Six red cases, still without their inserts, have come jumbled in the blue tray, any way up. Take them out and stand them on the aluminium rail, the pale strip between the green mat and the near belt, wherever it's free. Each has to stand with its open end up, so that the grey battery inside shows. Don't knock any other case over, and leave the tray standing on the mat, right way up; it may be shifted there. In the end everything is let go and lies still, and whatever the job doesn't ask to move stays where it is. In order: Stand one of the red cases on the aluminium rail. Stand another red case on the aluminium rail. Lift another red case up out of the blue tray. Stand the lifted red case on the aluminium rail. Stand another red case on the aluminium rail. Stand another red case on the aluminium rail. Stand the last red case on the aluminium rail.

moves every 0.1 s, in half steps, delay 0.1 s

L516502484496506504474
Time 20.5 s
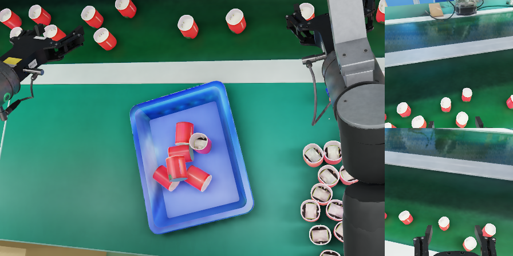C569 R509644329491557582599501510071e517638202 L403649335518561577598500478071e371636212

L533502470493510511474
L560504445484526522483
L584506424477542531500
L580500426478552537500
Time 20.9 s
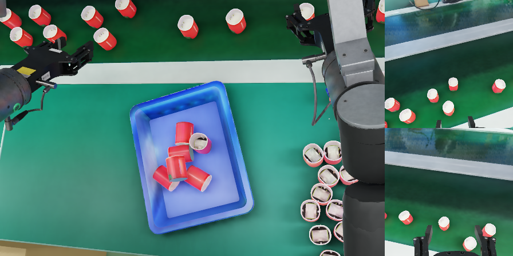C569 R509644329491557582599501510071e517638202 L412650327521569569594505466045e365633216

L577504421473560541500e351360676
L572508413471570544500e381338689
L564510412471576544500e418320691
L550508424476574537500e459324666
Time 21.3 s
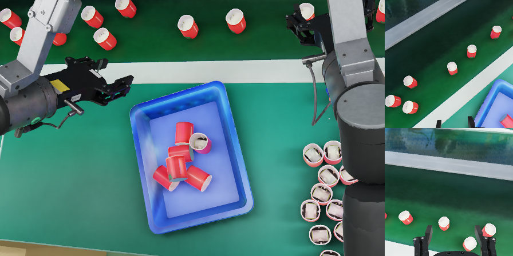C569 R509644329491557582599501510071e517638202 L430651312530583547573511433045e345614241

L554506429477572529500e499338645
L566504426478572521500e528366622
L576502427482572514500e552400605
L568506444489552507500
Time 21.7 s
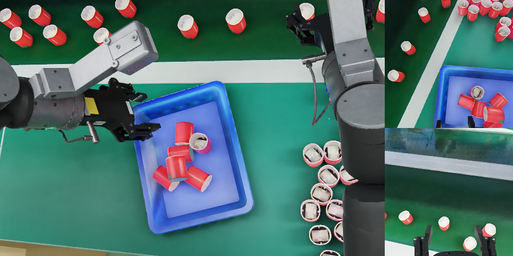C569 R509644329491557582599501510071e517638202 L444653295533593515530505405045e344590266

L559512455492536503500
L537522476496518500500
L518528496e521476522
L504520502e510476513
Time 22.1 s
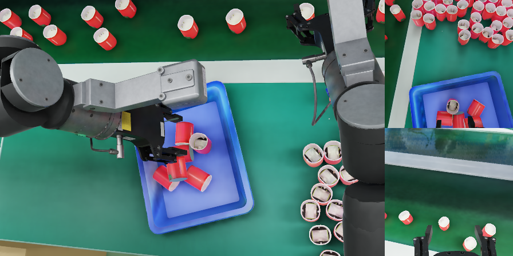C569 R509644329491557582599501510071e517638202 L454656287534594503509500400045e352584276

L498506504
hold
hold
hold
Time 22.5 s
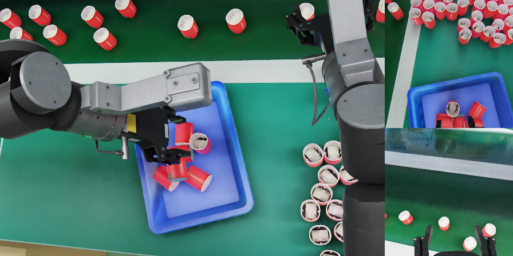C569 R509644329491557582599501510071e517638202 L454658288533594504509501400045e353581277

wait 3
L500514500
L498526500
L504544498e516494512
L512554497e526496519
L512556503
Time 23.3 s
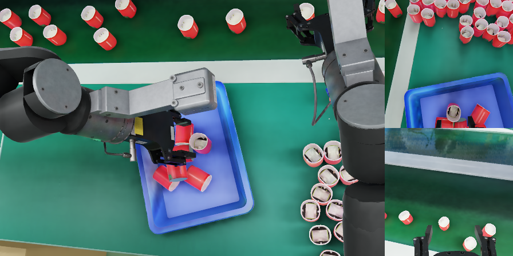C569 R509644329491557582599501510071e517638202 L455664288534594504509501400045e355582278

L514552502
L512540497
L507526495
L504512498498502502471e511492509
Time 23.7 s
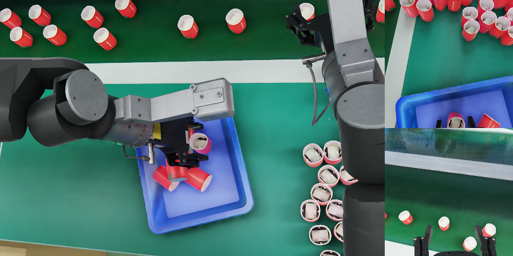C569 R509644329491557582599501510071e517638202 L458672288533594504509501400045e359584280

L500504498498502502471e509488507
L500498502500500500481
L500500500500500500490
L500500500500500500490
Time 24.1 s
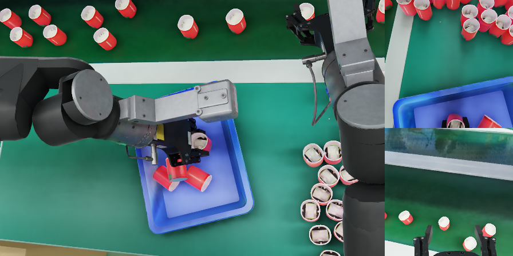C569 R509644329491557582599501510071e517638202 L458673288533595503508500400027e361582281

L500500500500500500490
L500468500
L500436500
L505408505
L503402506
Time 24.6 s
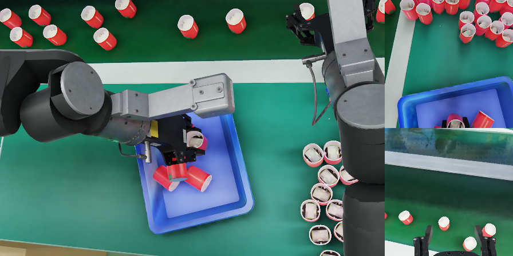C569 R509644329491557582599501510071e517638202 L457666288532595502509499400027e360580281

L503436506e494452503
L503476506e500468504
hold
hold
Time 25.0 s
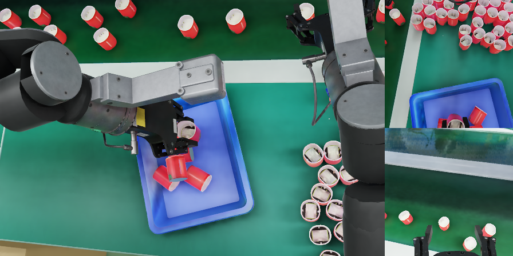C569 R509644329491557582599501510071e517638202 L458656288532595503509500400027e358573282

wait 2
L500490500
L500480502
L488492532
L475510559e492460497
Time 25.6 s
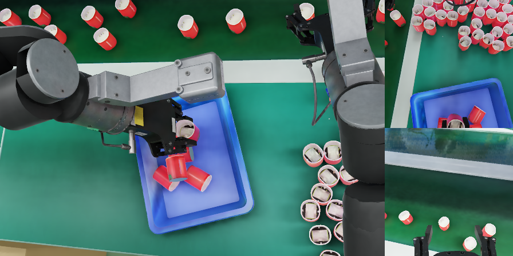C569 R509644329491557582599501510071e517638202 L458654289533594503508500400027e358571282

L457530594e489460495
L447538615502496500490
L441544620
L441544618
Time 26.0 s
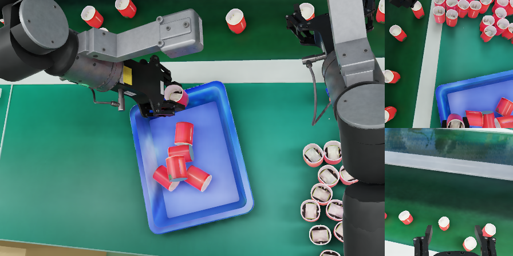C569 R509644329491557582599501510071e517638202 L450659306534594503508500400027e357566281

L456540590
L471536560
L487542524
L493548507
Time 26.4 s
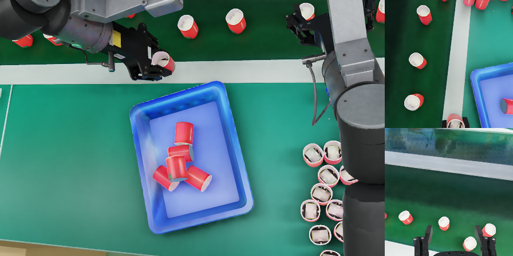C569 R509644329491557582599501510071e517638202 L443667322534594504509501400027e359567282

L498540498e504532502
L498530498e502528500
L500516498498498498518
L498508500498500498518
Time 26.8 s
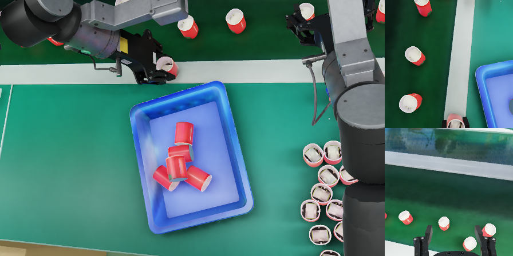C569 R509644329491557582599501510071e517638202 L443673322534594503509500400028e360572282

L500502502498500500514
hold
hold
hold
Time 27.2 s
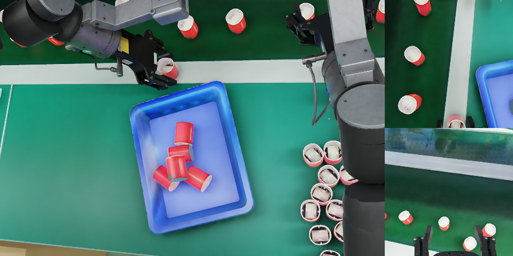C569 R509644329491557582599501510071e517638202 L443674323534594503509500400044e360572283

hold
L496478500
L494456499
L497438494510514503500
L499436488521530506500
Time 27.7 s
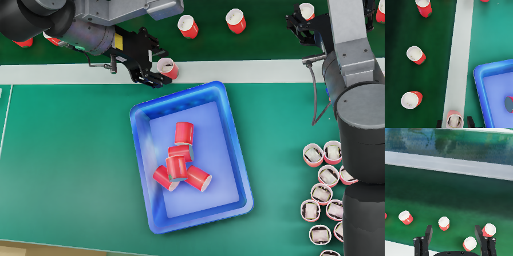C569 R509644329491557582599501510071e517638202 L442669322533594503508500400044e359569282

L506452461530550513500
L511470440536564518500
L516482428537574524500e515456504
L514484432537574526500e527456509
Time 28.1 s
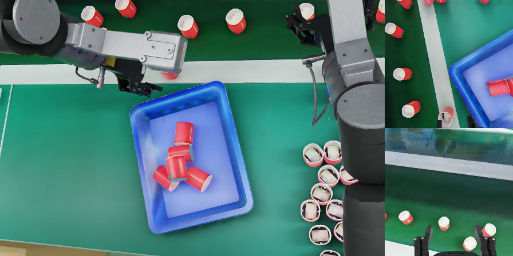C569 R509644329491557582599501510071e517638202 L443661315526596513469521407044e358559281

L514486434534574530500
L513488436532574533500
L513486438530574535500
L510488434529574539500
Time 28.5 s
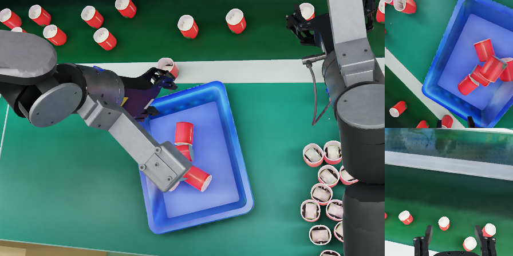C569 R509644329491557582599501510071e517638202 L446658303516595526423529443044e369549283

L512486432527574541500e603448506
L512486428525574543500e611456499
L515494440518554532500
L513502454513538525500
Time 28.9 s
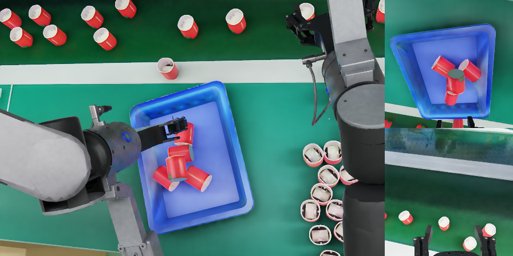C569 R509644329491557582599501510071e517638202 L448656289505592538401509492044e388539285

L506516485506520513500
L504526504502510504500e502536516
L499518510e486536516
L496510496
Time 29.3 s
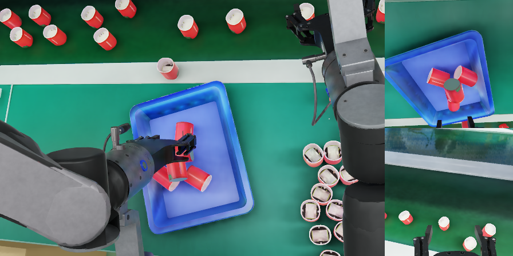C569 R509644329491557582599501510071e517638202 L449658287503590542400501506044e397539285

hold
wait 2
L500512504
L503522508
L502544518504500502500
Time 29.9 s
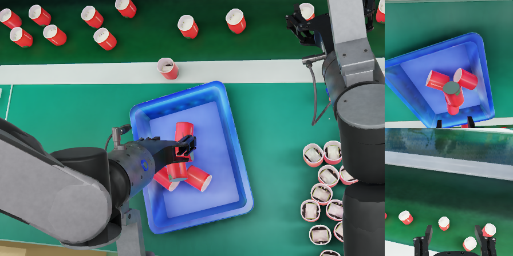C569 R509644329491557582599501510071e517638202 L449660287503591542400501506044e396543286

L501560528e500570520
L498542516e480564518
L495538509
L504540514
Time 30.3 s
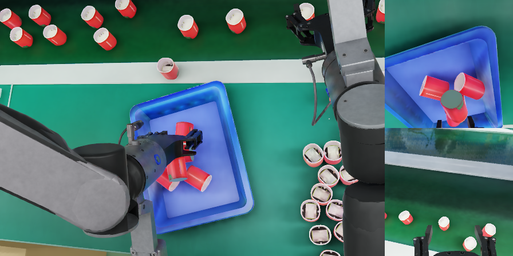C569 R509644329491557582599501510071e517638202 L449669292503590544400500506044e396552289

L500536516e483548508
L499524510e475548507
L498512500500498500472
L500504498500500500472
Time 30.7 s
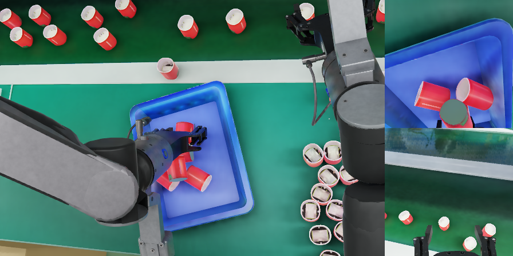C569 R509644329491557582599501510071e517638202 L450674294502590544400500506039e393559290

L502500498500500500482
L502502498500500500490
L500500498500500500490
L500500498500502500490
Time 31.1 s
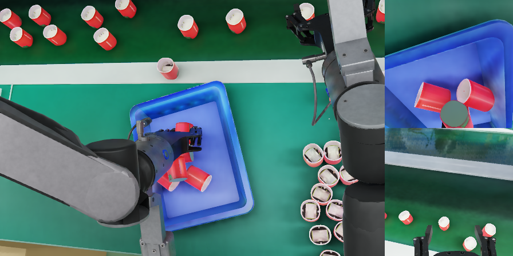C569 R509644329491557582599501510071e517638202 L450675294502590545400500506027e393560290

L500468498
L500434500
L505404505e458444489
L505394505e456436483
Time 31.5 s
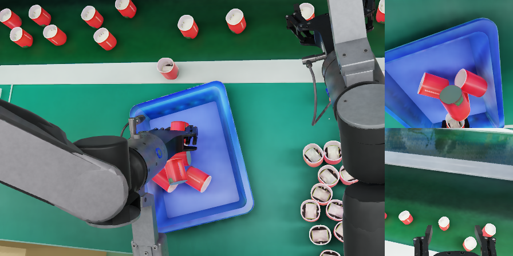C569 R509644329491557582599501510071e517638202 L449667293502590544400499506027e391555289

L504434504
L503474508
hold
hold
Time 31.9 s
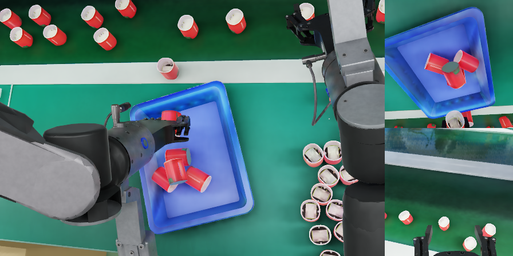C569 R509644329491557582599501510071e517638202 L450656294503590544400500507027e385548288

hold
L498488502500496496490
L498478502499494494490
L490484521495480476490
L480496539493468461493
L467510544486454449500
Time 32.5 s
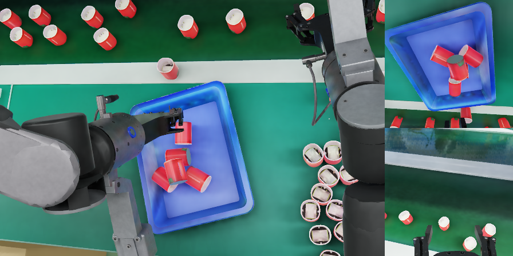C569 R509644329491557582599501510071e517638202 L449653297510590543401512497017e377549286

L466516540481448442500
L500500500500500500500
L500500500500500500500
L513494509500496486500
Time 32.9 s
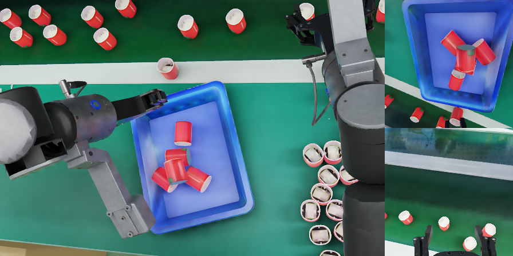C569 R509644329491557582599501510071e517638202 L446654301521589540407531479017e360556282

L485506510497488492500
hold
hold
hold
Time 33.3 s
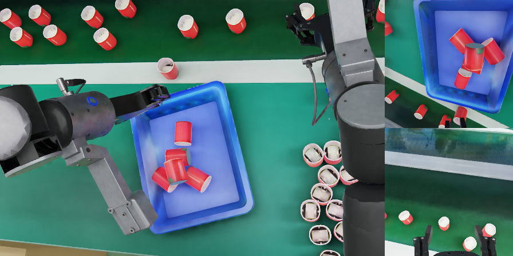C569 R509644329491557582599501510071e517638202 L446654303523588541410535476017e359557281

L504500481501506508527
L508500463502512518527
L515498436506528536518
L517498420508540551500
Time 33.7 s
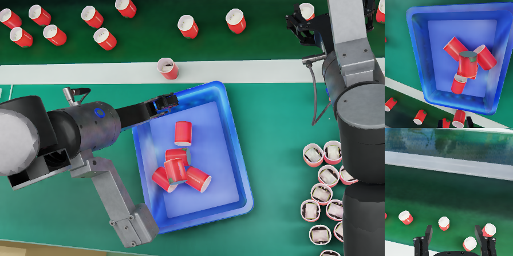C569 R509644329491557582599501510071e517638202 L446655297517590540405526481042e365555284

L519502435507534541500
L517506460505522526500
L507520491501510512500
L505528509500504504500e530498502
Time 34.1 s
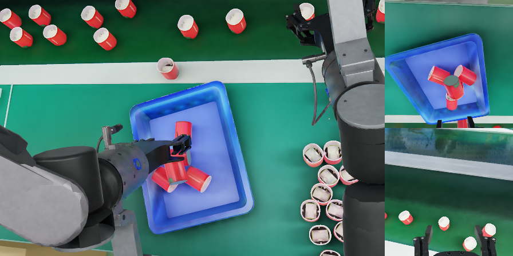C569 R509644329491557582599501510071e517638202 L449656286502591541400502501043e386550288

L499522512e516496500
L499506508
L499498506
L498498504
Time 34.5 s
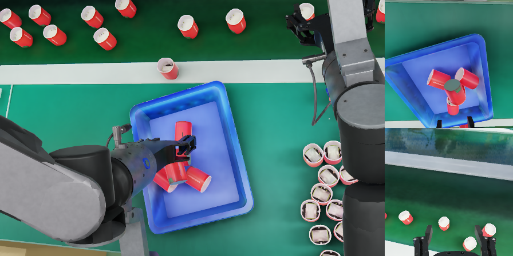C569 R509644329491557582599501510071e517638202 L449659287501591541400500502043e389550288

hold
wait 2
L501512506
L501522510
L500546518
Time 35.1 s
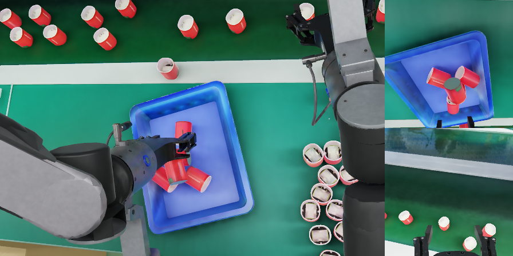C569 R509644329491557582599501510071e517638202 L449660288501591542400501502043e390550289

L501562524
L497562523
L498552518e495554507
L499536512e487548506
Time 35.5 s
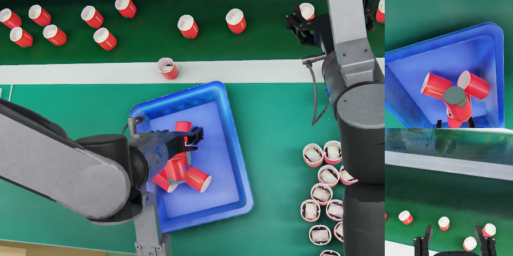C569 R509644329491557582599501510071e517638202 L450670293502591542400501503043e391557290

L496526502
L500512500498498500473
L500504500498498500473
L502502498500500500482
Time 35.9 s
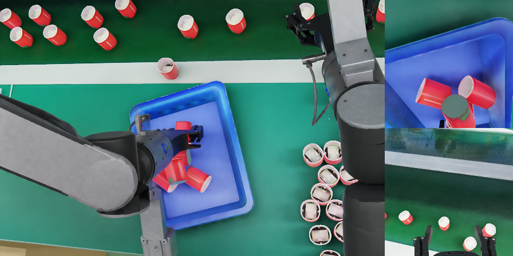C569 R509644329491557582599501510071e517638202 L449674295501591541400500502031e390562290

L502502498500500500490
L500502498500500500491
L500500498500500500491
L500468498
L500434498
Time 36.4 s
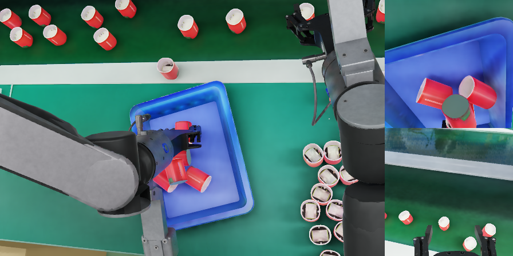C569 R509644329491557582599501510071e517638202 L449674294501591541400500502026e389561290

L505406505
L505396505
L505434505
L505474505
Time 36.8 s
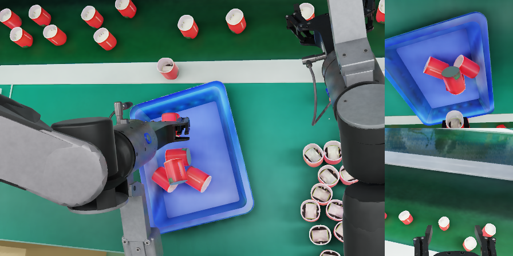C569 R509644329491557582599501510071e517638202 L449658294501591541400500501026e385552288

hold
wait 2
L500488502500498498490
L498478502499494494490
L490484519497480478490
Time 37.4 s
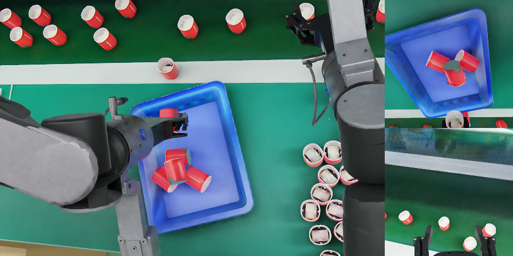C569 R509644329491557582599501510071e517638202 L449655294501591541400501501026e381550287

L480496537494468464490e409514482
L471508544488454453490e380540470
L467512544484448448490
R489504491496496496482 L466518538478444446490
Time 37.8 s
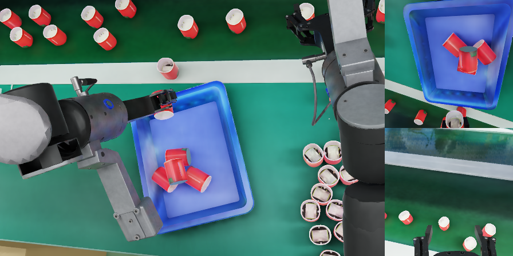C569 R509644329491557582599501510071e518638202 L446654302517591538407528476026e364555283

R478508480493494493482 L470516536475444444490
R456510465486484485488 L472516537473446445490
R440516451478474480500e619460520 L472518537470446447490
R440510451477468478500e683422553 L472520539466446448490
